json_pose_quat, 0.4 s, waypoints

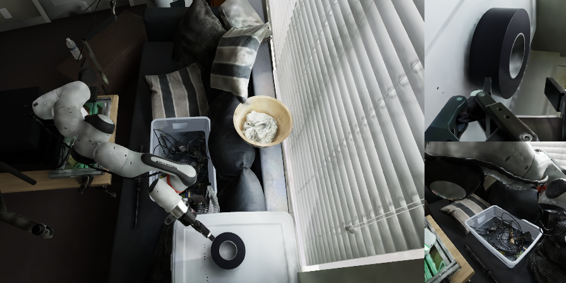R 654 -621 444, 66 -59 -46, 33 -32 89, 65. Camera 660 -790 1707, 2 45 -89, 100 -6 0
{"arm": {"position": [0.654, -0.621, 0.444], "rotation": [0.472, 0.783, 0.343, 0.215], "gripper": 0.065}}

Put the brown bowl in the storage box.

{"arm": {"position": [0.645, -0.455, 0.518], "rotation": [0.339, 0.795, 0.471, 0.175], "gripper": 0.064}}
